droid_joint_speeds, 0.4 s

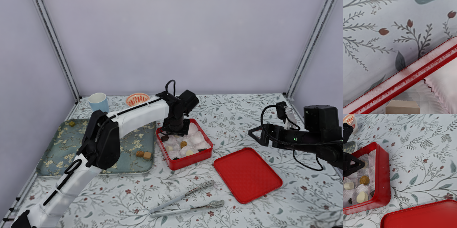R joints 13 65 34 -3 -21 21, 315 -259 160, 67 53 -52, 29 -83 -48, 92. L joints -44 153 141 -61 -15 -32, 442 25 36, 40 -3 -92, -17 -98 -5, 27. Camera -160 14 667, 75 4 -66, 3 -100 -3

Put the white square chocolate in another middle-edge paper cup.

[0.00, 0.00, 0.00, 0.00, 0.00, 0.00, 0.00, 0.00, 0.02, 0.03, -0.02, 0.00, 0.00, 0.55]
